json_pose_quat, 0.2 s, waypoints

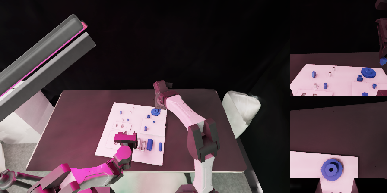R 461 -96 119, 58 1 -81, -9 -99 -7, 9. L 298 75 128, 99 -9 -7, -9 -100 -1, 40. Camera -89 2 882, 65 -1 -76, -3 -100 -1
{"right": {"position": [0.461, -0.096, 0.119], "rotation": [0.021, -0.950, 0.056, -0.305], "gripper": 0.009}, "left": {"position": [0.298, 0.075, 0.128], "rotation": [0.029, 0.731, -0.035, 0.681], "gripper": 0.040}}

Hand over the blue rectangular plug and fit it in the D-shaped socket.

{"right": {"position": [0.439, -0.053, 0.135], "rotation": [0.015, -0.948, 0.061, -0.313], "gripper": 0.000}}
